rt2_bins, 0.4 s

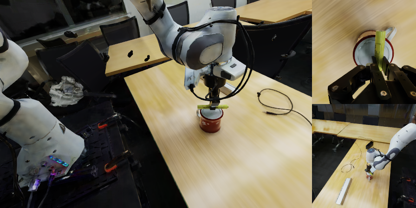R 594 -88 121, 2 -1 -100, 57 82 0, 16. Camera 272 -415 558, 20 72 -67, 90 -40 -17

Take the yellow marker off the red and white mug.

0 147 161 124 128 129 94 255
